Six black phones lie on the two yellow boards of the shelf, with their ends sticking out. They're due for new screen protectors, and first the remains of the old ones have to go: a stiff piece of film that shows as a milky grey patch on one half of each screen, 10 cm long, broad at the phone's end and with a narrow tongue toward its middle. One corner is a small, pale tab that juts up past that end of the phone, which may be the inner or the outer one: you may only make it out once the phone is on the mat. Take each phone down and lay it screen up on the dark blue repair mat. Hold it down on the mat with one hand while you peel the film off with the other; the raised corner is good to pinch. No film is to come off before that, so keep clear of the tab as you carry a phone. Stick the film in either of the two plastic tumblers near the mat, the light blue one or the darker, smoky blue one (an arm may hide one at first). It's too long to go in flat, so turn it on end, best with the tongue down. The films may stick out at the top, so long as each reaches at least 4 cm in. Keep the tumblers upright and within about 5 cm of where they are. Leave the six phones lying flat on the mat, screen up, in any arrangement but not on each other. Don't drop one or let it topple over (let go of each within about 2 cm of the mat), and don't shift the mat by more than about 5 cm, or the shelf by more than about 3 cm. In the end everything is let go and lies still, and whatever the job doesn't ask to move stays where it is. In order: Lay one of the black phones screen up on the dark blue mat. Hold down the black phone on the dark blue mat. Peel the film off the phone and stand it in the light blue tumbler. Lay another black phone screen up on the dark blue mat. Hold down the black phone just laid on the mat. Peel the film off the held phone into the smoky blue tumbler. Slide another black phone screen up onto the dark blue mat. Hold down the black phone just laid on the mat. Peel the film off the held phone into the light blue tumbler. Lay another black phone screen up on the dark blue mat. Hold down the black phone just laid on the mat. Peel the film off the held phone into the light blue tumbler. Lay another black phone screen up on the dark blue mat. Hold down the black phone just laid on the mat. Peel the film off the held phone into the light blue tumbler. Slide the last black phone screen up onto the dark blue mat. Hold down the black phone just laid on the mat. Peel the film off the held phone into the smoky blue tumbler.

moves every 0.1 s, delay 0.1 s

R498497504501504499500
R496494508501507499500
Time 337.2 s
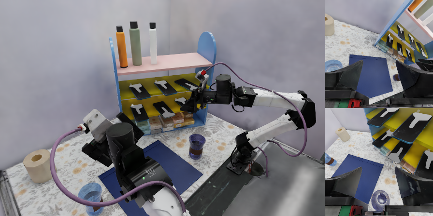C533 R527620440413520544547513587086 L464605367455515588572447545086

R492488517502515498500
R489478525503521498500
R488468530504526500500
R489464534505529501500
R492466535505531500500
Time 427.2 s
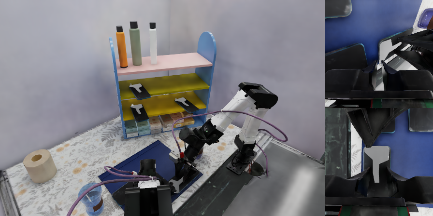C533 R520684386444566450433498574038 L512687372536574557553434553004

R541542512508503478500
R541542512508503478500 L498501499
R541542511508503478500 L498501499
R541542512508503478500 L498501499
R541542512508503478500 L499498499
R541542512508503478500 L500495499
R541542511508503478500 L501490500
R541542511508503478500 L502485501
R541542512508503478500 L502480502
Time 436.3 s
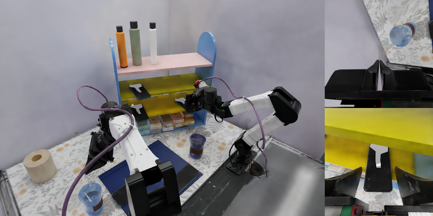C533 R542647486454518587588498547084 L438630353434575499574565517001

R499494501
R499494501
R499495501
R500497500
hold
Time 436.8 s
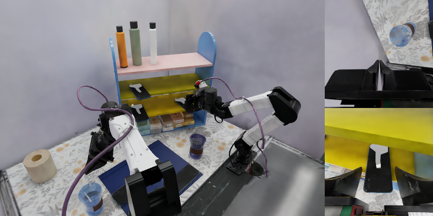C533 R542646486454516587588498547084 L438630353434575499574565517001

hold
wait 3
R499505502498501499500
R498511503497501498500
R498517503498501498500
R498520502
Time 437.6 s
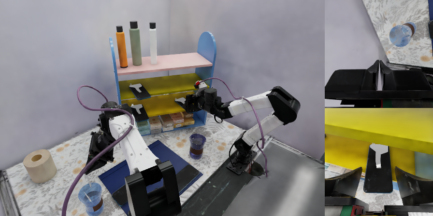C533 R541649486454518587588498547084 L438630354434575499574565517001

R499518501
R499513501
R500512501499500500495
R500512500498500498495
R501511499497500497471
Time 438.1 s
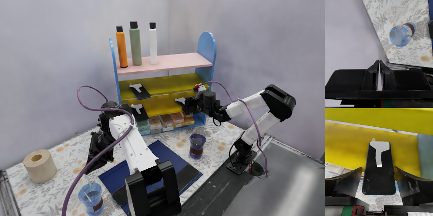C533 R541651487453515587588499547080 L438630354434575499574565517001

R502511499497500497474
R502508499497500497476 L500506499
R502505499497500497476 L499512499
R502495499497500497476 L499525499
R503486498497501497490 L498536500
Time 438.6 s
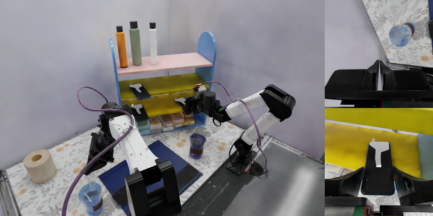C533 R541651487453515587588499547074 L438632353435576498575565516001

R507476491497501497490 L498539501
R509468485 L497537504505500502500
R513467474500499500490 L496531505506501503500
R516467467501498503490 L496527506507501503500
R513472472502498504490 L496519506506501503500
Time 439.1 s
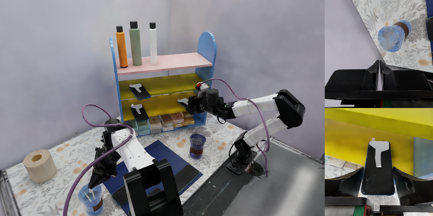C533 R545647481453521586587496549074 L439648352437577495576563513001

R516481470501497503490 L496512506506501503500
R517492467500496501490 L496508506505501503500
R518500464498495499490 L497508504504501502500
R508500461499491500490 L498506502503501502526
R497502461499489500490 L498503501503500502526
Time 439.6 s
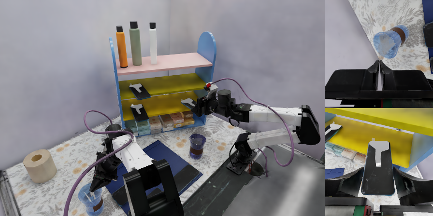C533 R551640466443516581582497558074 L438653353436577497575564515004

R488505462499488500490 L499502501502500502522
R479509466498487500490 L501497500503500500500
R474504473499488502490 L503493500503499499500
R468500477499488504490 L505489499504498498500
R474494485499492506490 L504489499504498498500
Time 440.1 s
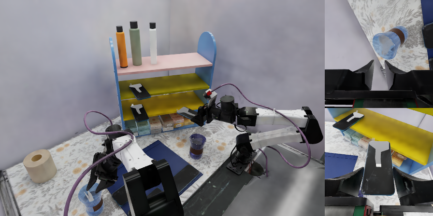C533 R543647452429522567567494574074 L439653353436577498576563516026

R469490484500491508490 L505483501505497495500
R464486482500489510490 L507479501506495493500
R455485476500485511490 L508473503506494490500
R462486481500487510490 L507482501504495491500
R461485480500486511490 L499492504503494489500
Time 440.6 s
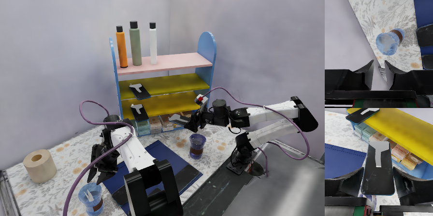C533 R534651447422525558558493581074 L440645356440580503578558523026

R459481478500485512490 L491498509502494487500
R453480473500483513490 L483496517504493486500
R461477478501486512490 L487496514504495489500
R460477478501485512490 L484501516505496489500
R457471477501484513490 L481505517505496489500
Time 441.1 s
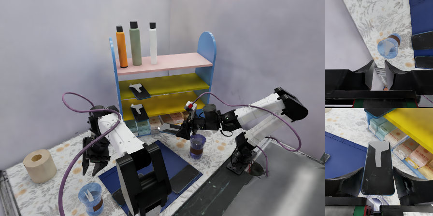C533 R522659439415530542543494590074 L435643362452588502583545531026

R449467474501482515490 L471506524506495488500
R456466477501485514490 L478507519504497491500
R454463476501484516490 L481509518505497490500
R452460475500483517490 L482508517506497488500
R445463473500481516490 L476507520508495487500
